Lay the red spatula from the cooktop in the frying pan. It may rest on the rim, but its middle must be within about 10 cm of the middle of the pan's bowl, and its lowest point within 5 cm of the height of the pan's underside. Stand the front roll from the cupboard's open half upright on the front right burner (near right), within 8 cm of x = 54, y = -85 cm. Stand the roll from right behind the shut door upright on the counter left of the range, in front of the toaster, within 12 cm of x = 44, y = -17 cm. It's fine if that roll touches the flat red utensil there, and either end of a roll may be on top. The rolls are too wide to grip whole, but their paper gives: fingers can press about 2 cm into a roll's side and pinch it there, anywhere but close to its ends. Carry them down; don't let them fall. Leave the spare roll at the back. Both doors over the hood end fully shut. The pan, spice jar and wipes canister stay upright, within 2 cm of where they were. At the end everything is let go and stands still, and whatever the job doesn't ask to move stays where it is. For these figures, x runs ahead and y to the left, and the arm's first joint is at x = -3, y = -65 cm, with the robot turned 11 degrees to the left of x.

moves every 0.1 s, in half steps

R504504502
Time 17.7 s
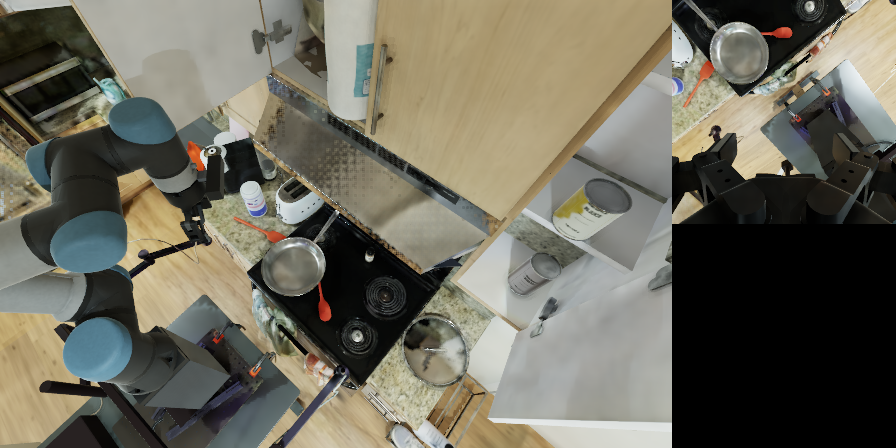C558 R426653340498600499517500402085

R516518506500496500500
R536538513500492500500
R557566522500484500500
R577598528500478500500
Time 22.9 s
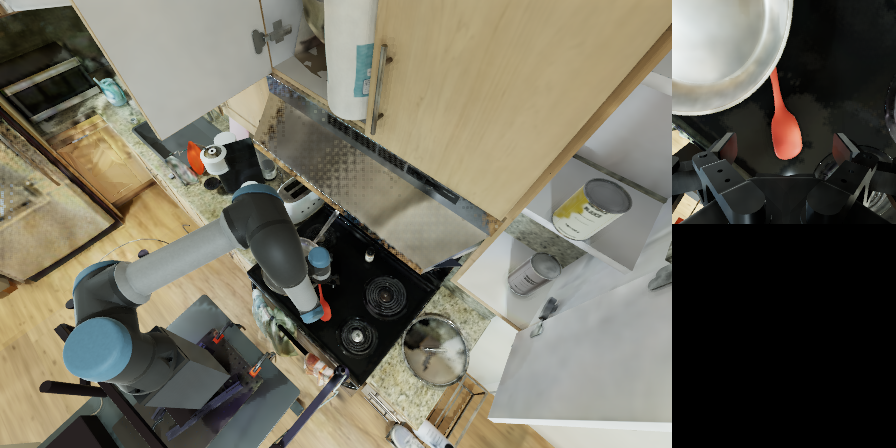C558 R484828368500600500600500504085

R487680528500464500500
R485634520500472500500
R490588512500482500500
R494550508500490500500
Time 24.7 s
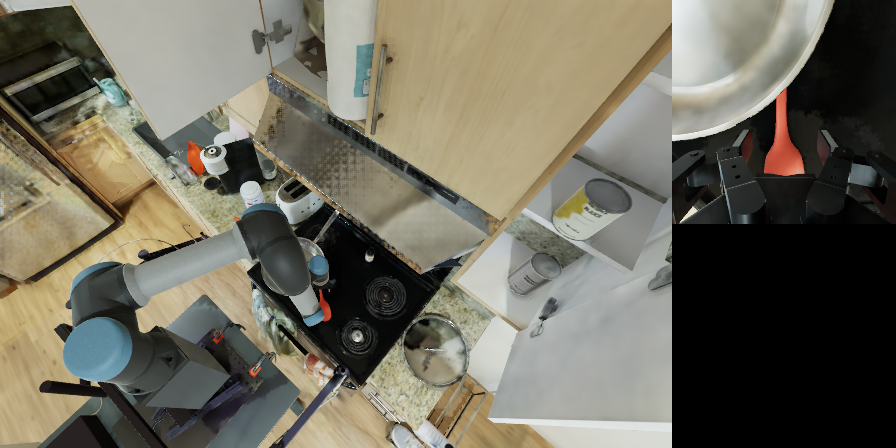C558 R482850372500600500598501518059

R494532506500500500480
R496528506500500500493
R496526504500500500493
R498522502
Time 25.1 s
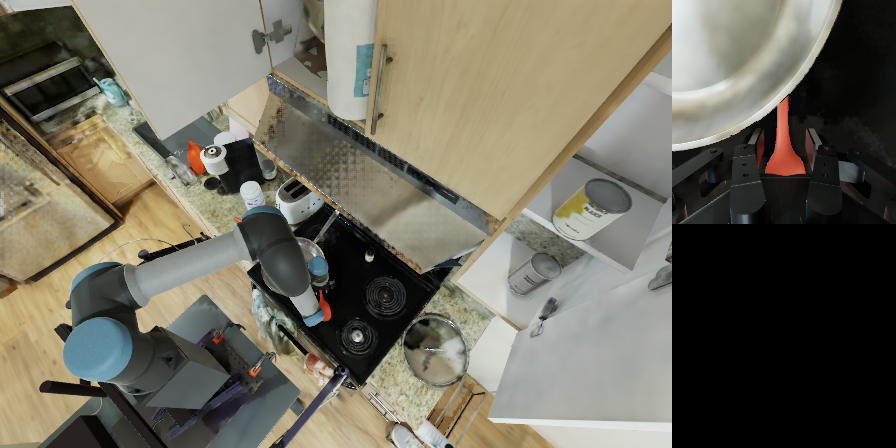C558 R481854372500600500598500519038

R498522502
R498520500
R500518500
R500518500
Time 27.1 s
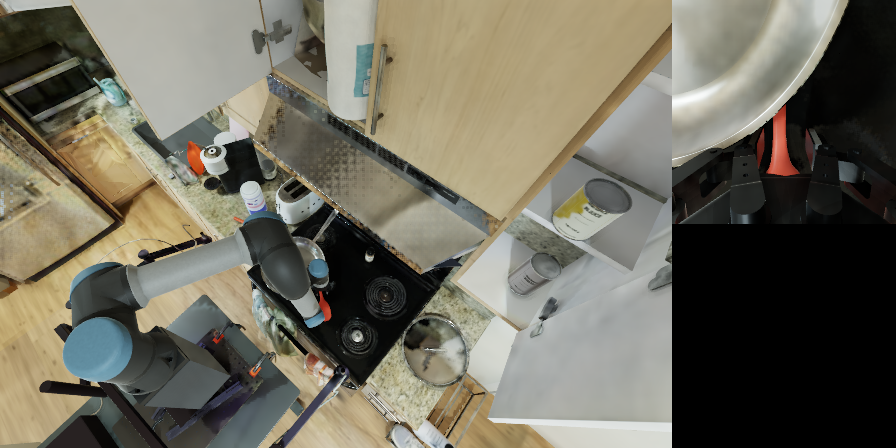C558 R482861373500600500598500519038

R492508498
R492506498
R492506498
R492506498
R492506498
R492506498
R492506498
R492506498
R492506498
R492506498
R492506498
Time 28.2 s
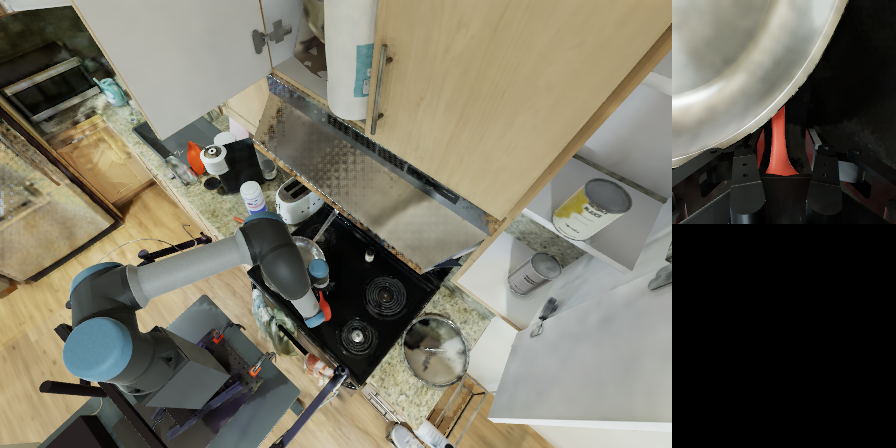C558 R482861373500600500598500519038

R492498494500502500487
R492490490500502500487
R492490490500500500462
R494490490500500502462
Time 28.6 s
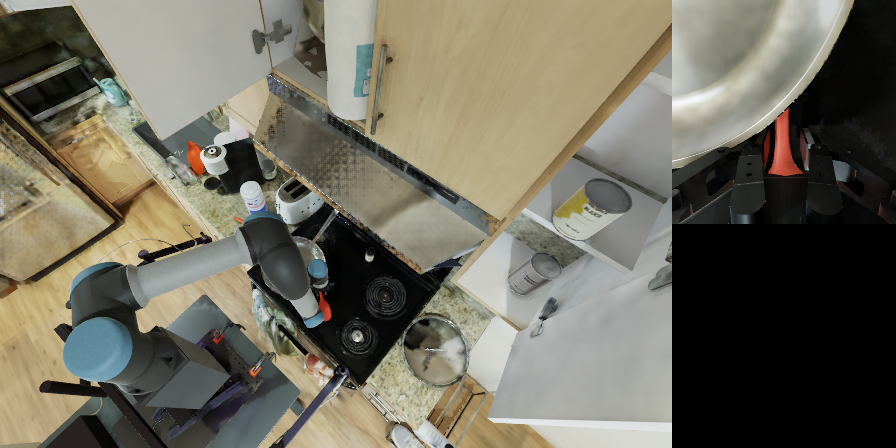C558 R481861373500600500598500519027

R498492492500500500471
R500496494500500500475
R502496496500502500486
R502492498
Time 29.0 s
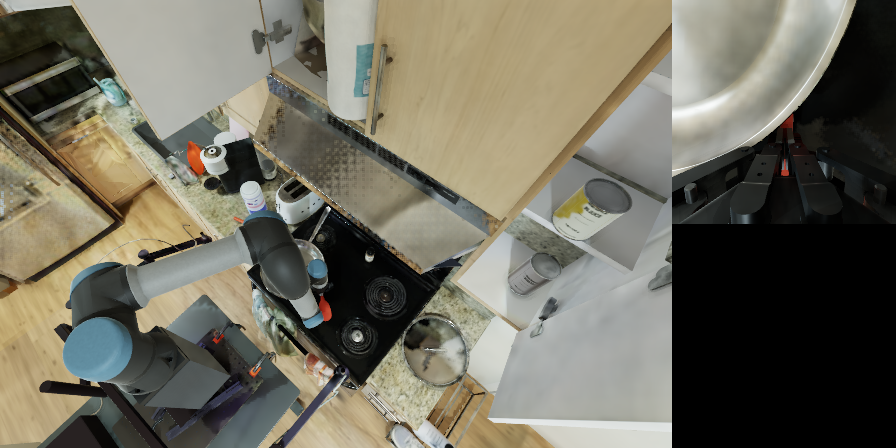C558 R481860372500600500598500519001

R502492498
R502494498
R502494498
R502496498
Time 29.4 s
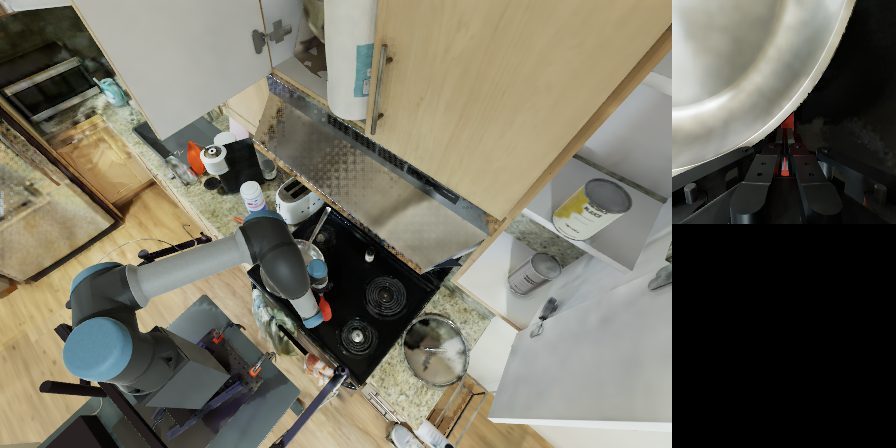C558 R481860372500600500598500519001

R502496498
R502496498
R504496498
R504496498
R504496500
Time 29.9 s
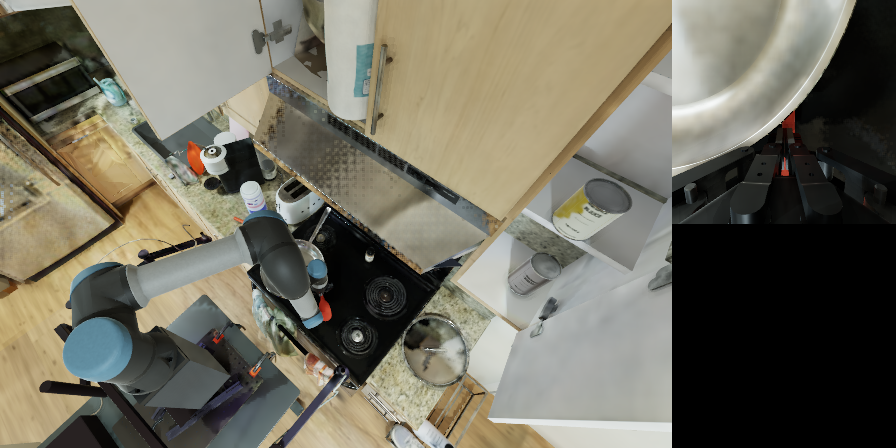C558 R480859372500600500598500518001

R504496500
R504498502
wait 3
R502488500
R502476500
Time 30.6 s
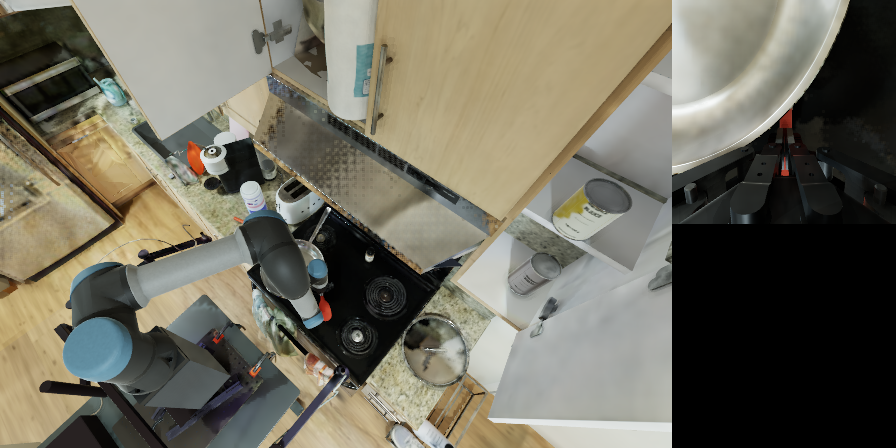C558 R481859372500600500598500518001

R502466498
R500462498
R500458496500498500540
R500456496500498500540
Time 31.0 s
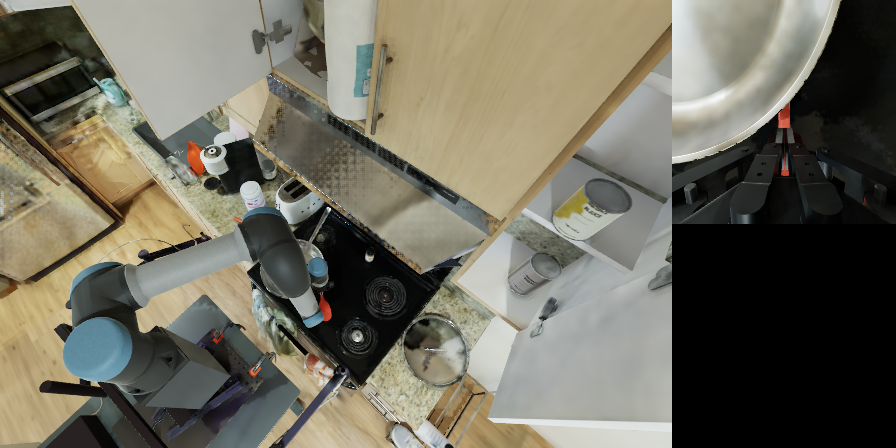C558 R481854372500600500598500518001

R500454496500498500540
R500454496500500500540
R500464496500500500531
R500476498500500500516
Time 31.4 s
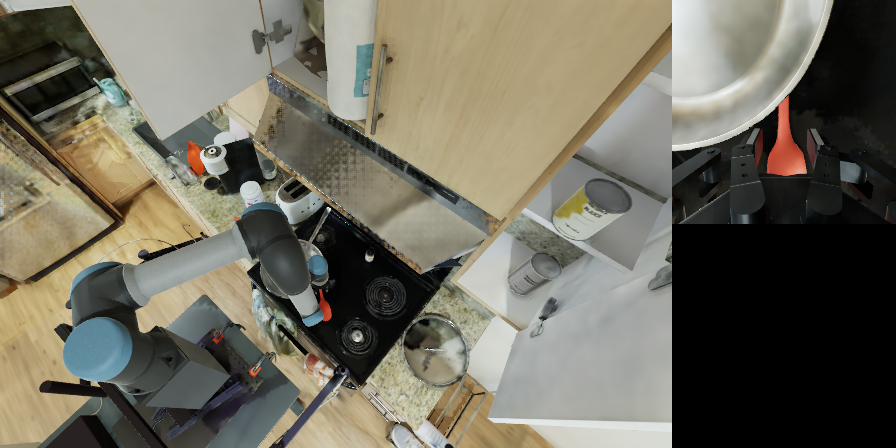C558 R482849371500600500598500518041

R500486498
R498494498
hold
hold
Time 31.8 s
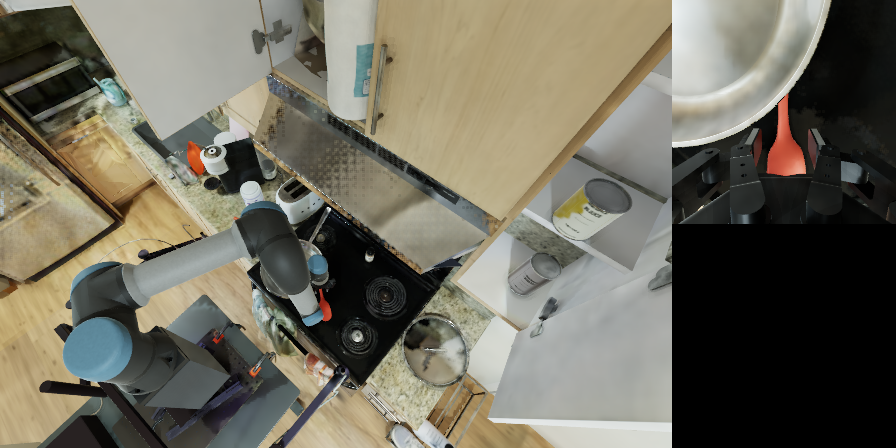C558 R482848371500600500598500518043

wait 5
R502500506500502500500
R505500524502508498500
R508498552506516494500
R511496586510524490500
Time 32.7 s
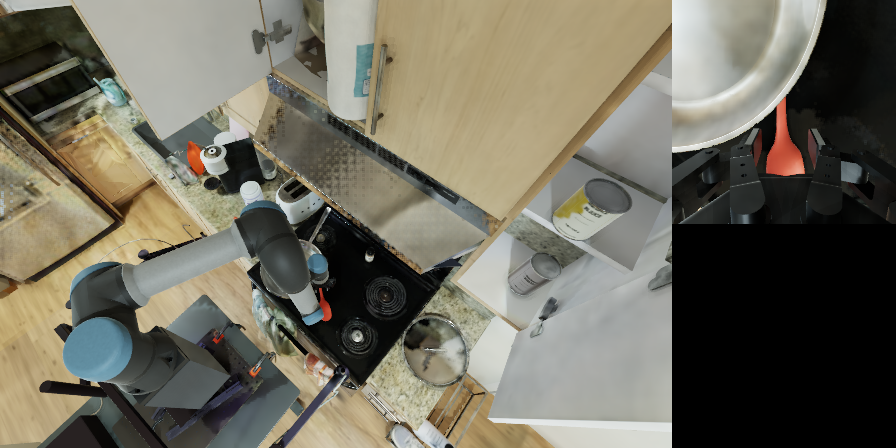C558 R482847374501600501599499515043

R510494622516534487500
R505492654520542487500
R498488682526548485500
R488484704532554487500
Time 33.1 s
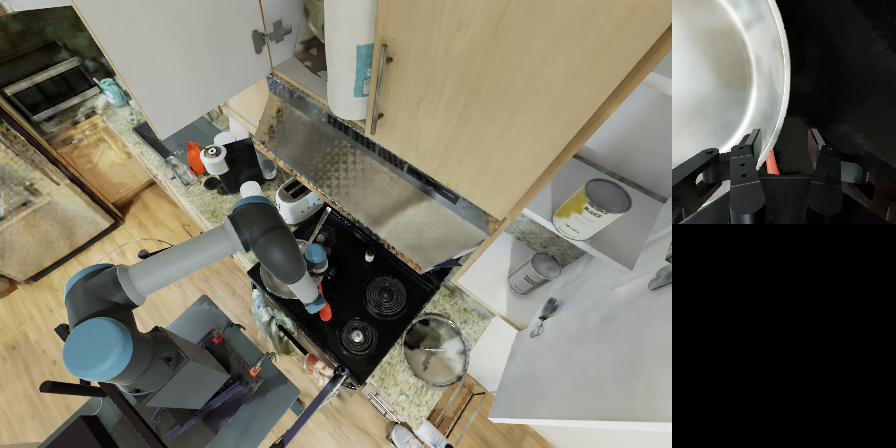C558 R484846390508599508600492499043

R477478717536556489500
R463472725540558493500
R451468725542556497500
R441464716542554501500
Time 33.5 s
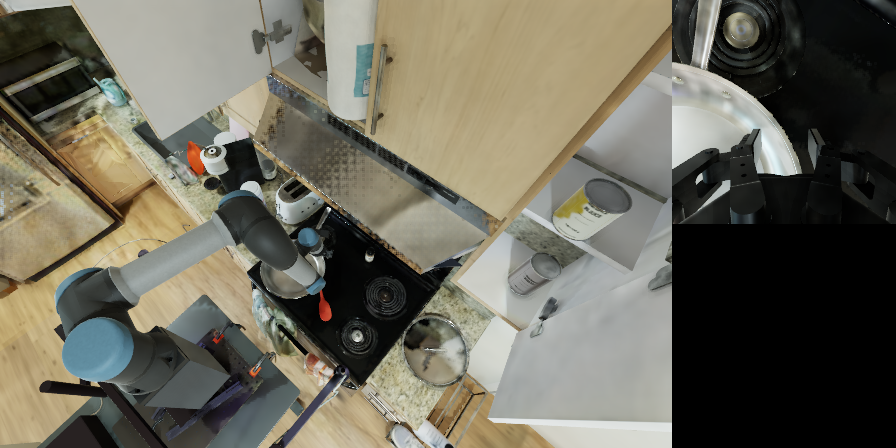C558 R482842417516597521596490474043

R436464700540548503500
R435468674536542505500
R437472644530534507500
R449482604522524507500
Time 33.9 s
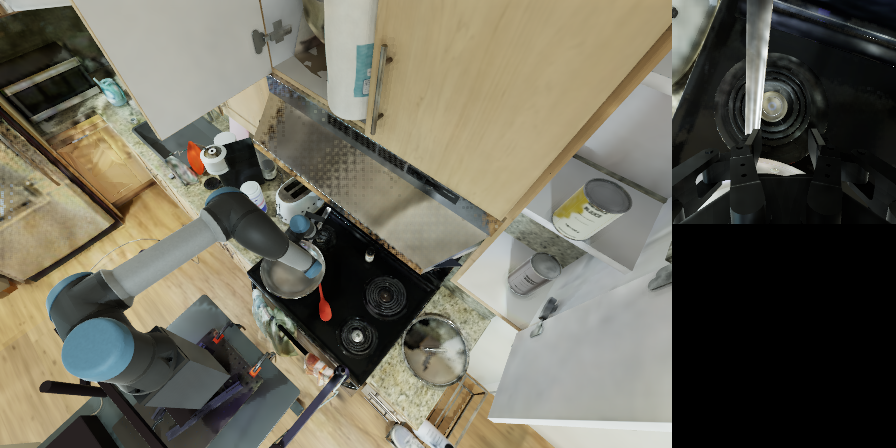C558 R475837438520593532590496456043

R462490567514516504500
R475498537508508504500
R483504519504504502500
R488506508
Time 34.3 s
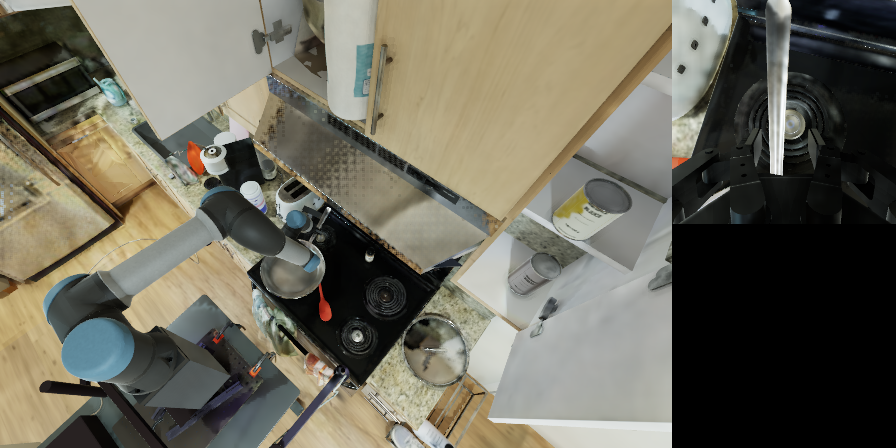C558 R472835445520591535587500451043

R490508504
R492508502
R492508500
R494506500
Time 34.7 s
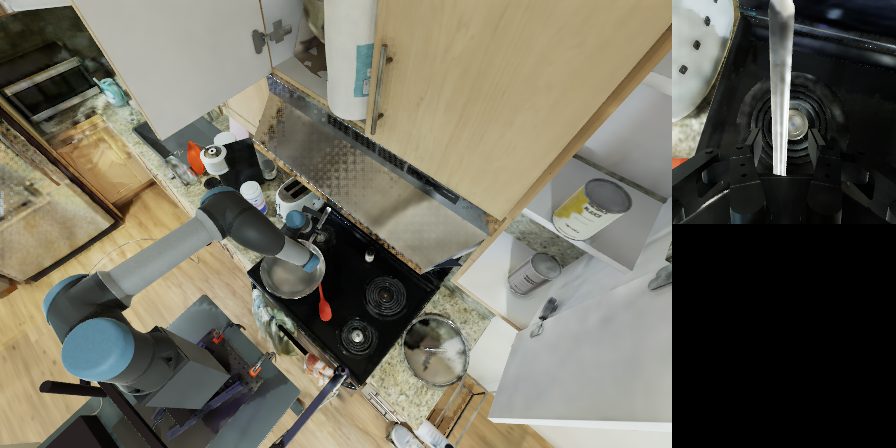C558 R471836445520591536587500451043

R498504498
hold
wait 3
R504508504
R506520510
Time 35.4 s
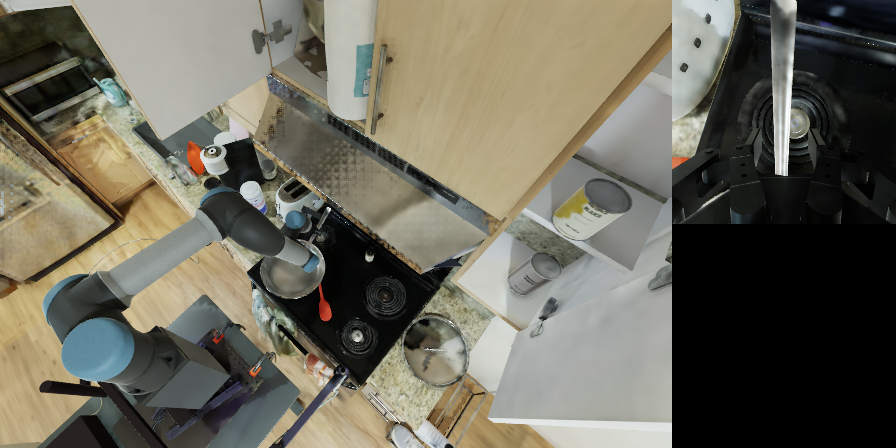C558 R471837445520591536587500451043

R508530514
R507538516
R505536516
R505538516500502500500
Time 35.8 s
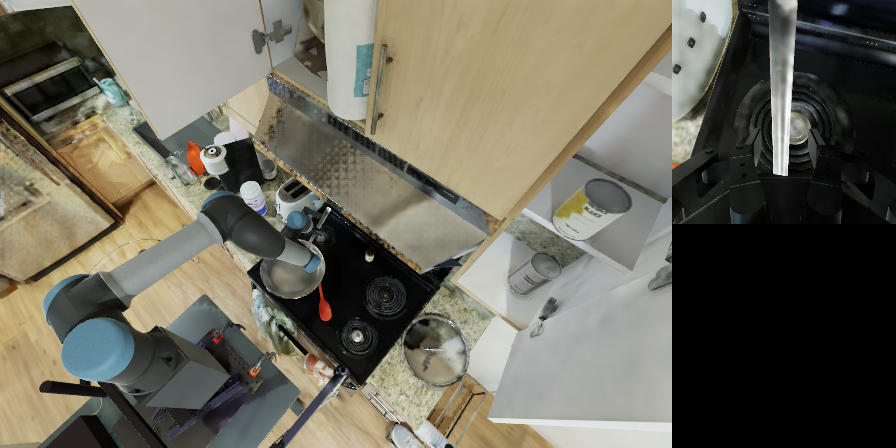C558 R472840447520591536587500451043

R503538516
R504538514
R504536514
R504534514
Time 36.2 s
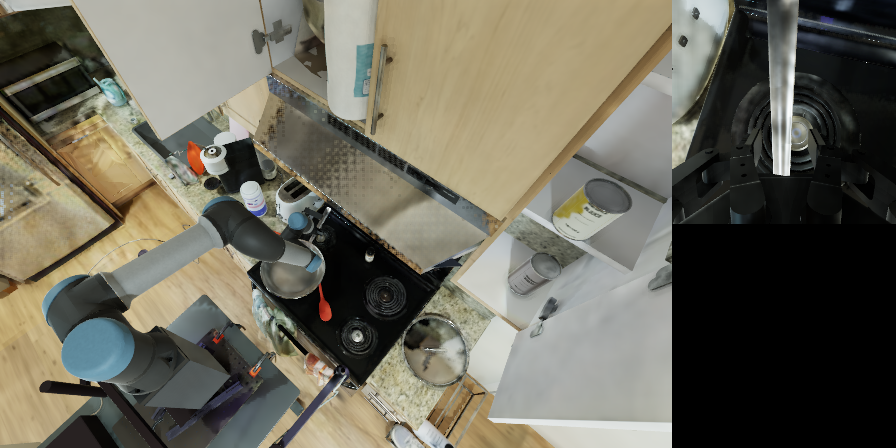C558 R473845449520591536587500451043

R504532512
R502524510
R500518506498502500460
R498510504498502500460
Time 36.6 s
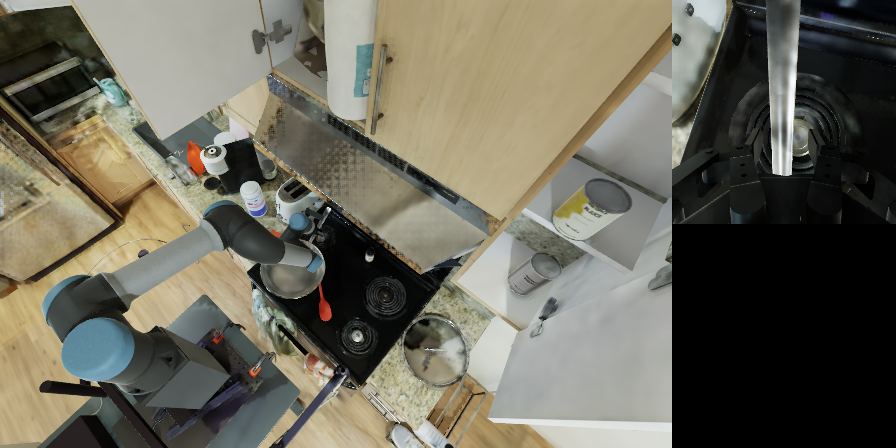C558 R473848450520591536587500451043

R498506502498502500460
R498504500
R498502500500500500469
R498502500500500500479
